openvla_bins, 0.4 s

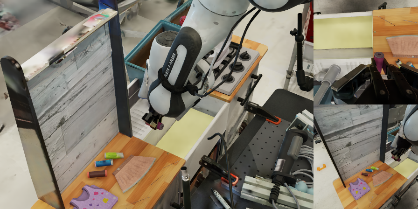R -1 58 1322, -10 64 77, -56 60 -57, 21. Camera 1050, 0 -74 -68

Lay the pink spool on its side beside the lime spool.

88 148 148 164 68 108 0
